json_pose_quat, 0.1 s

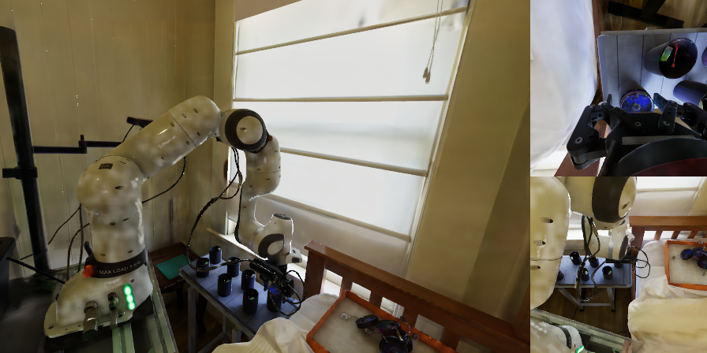R 488 -71 -99, 0 -1 -100, -25 97 -1, 88. Camera -13 -613 556, 59 78 -22, 81 -58 7
{"arm": {"position": [0.488, -0.071, -0.099], "rotation": [0.001, 0.125, -0.992, 0.004], "gripper": 0.088}}

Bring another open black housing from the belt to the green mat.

{"arm": {"position": [0.485, -0.068, -0.074], "rotation": [0.000, 0.125, -0.992, -0.001]}}
